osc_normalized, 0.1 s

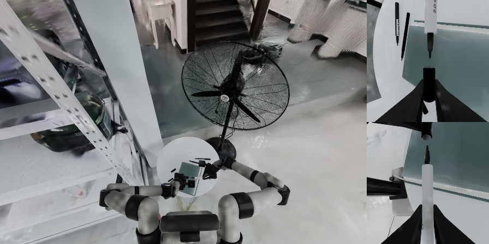R 330 -114 90, -25 60 -76, 92 -8 -38, 14. L 334 18 88, 53 -42 -73, -79 6 -61, 14. Camera -73 2 1182, 64 1 -77, -3 -100 -3

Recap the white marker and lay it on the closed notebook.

[0.000, 0.000, 0.000, 0.000, 0.000, 0.000, 1.00, -0.002, -0.012, 0.002, 0.000, 0.000, 0.000, 1.00]
